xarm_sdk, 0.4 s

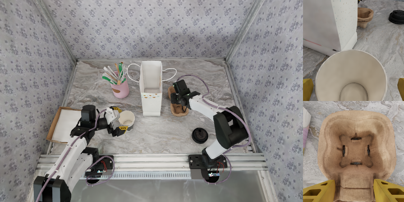R 360 -166 79, 56 5 -83, 10 -99 0, 43. L 192 147 139, 37 -83 -40, -91 -41 -1, 93. Camera -166 -11 952, 50 1 -87, 0 -100 -1
right.set_servo_cartesian([360.0, -166.3, 78.5, 179.7, -34.3, 5.9])
right.set_gripper_position(389)
left.set_servo_cartesian([191.9, 146.9, 138.7, -178.4, -66.2, -67.5])
left.set_gripper_position(850)

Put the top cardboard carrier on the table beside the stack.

right.set_servo_cartesian([356.0, -170.2, 69.3, 179.3, -34.1, 5.4])
left.set_servo_cartesian([194.8, 151.0, 123.8, -180.6, -64.9, -62.7])
